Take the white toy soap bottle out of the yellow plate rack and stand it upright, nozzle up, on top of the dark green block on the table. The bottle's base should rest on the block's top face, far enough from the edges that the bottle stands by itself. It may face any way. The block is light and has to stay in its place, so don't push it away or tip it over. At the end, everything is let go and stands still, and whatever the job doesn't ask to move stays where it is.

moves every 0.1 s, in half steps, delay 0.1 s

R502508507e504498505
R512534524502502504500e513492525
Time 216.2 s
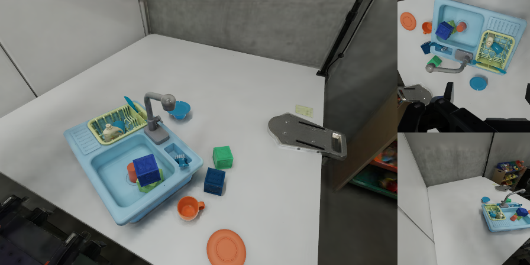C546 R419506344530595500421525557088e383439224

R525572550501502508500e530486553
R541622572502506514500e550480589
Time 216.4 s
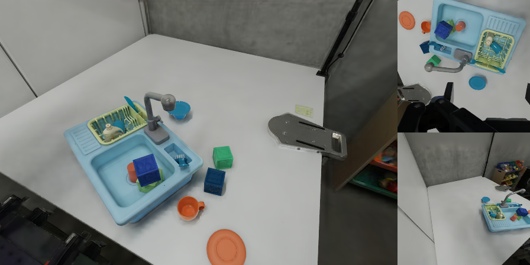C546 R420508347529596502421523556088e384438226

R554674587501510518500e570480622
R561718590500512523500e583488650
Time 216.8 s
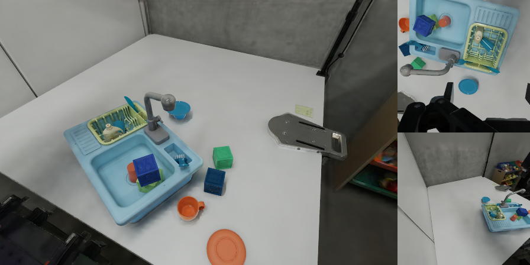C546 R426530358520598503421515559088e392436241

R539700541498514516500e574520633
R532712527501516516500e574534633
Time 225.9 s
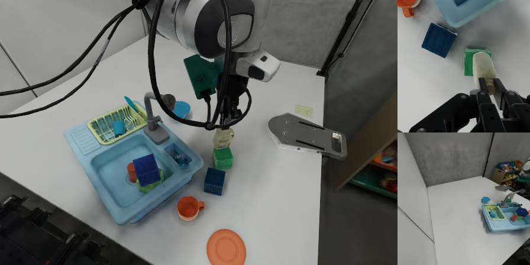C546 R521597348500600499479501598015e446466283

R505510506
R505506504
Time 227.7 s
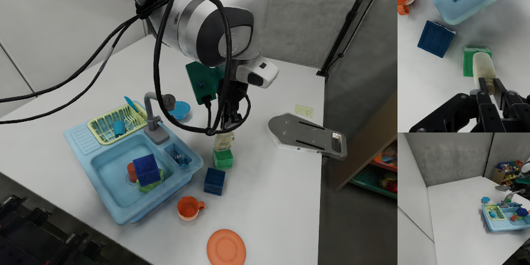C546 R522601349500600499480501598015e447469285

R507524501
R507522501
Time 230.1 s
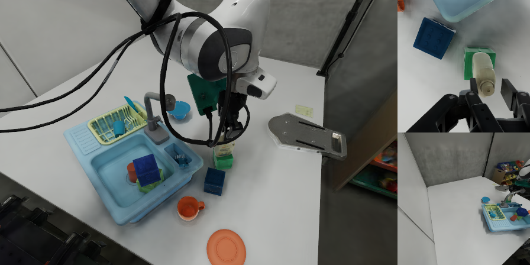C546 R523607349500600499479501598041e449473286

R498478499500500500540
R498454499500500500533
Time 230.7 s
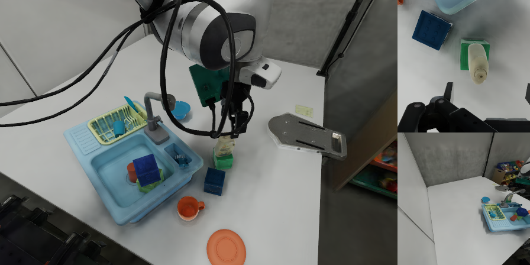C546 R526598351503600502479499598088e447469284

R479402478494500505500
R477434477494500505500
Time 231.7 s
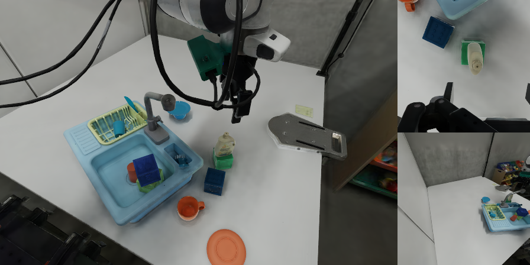C546 R523586350500600500479500598088e443463281

R498494493
R502500497
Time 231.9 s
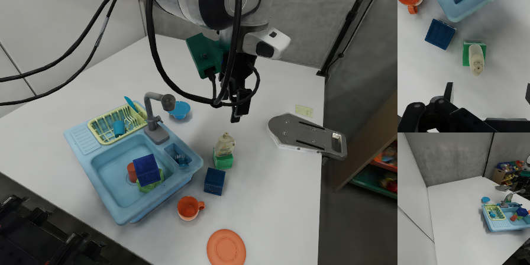C546 R523585349500600500479500598088e443462280

R503504500
R503504502
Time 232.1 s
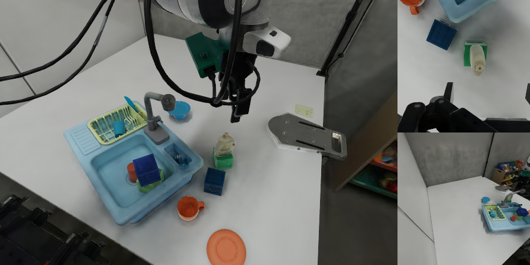C546 R523585348500600500479500598088e443462280

R503504502
R502504504
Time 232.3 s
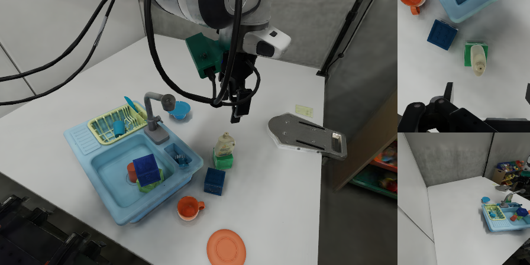C546 R523585348500600500479500598088e443462280

R502504504
R502504504
R502504504
R502504504
R502504504
R502504504
R503504502
R505502504
R505500504
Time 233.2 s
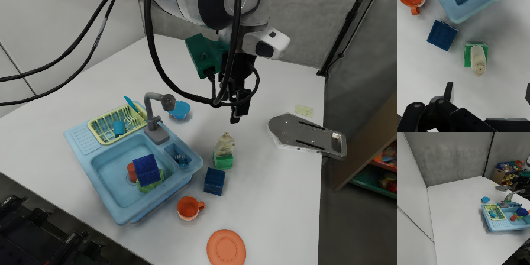C546 R523586348500600499479501598088e443462280

R505500504
R505500504
R505500504
R504500505
R502500504
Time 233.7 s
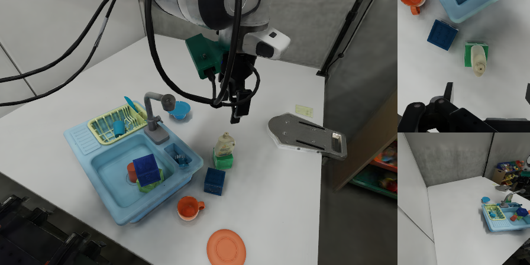C546 R523585348500600499479501598088e443462281

hold
hold
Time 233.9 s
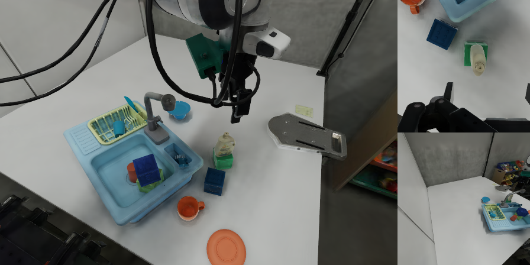C546 R523585348500600499479501598088e443462281

done
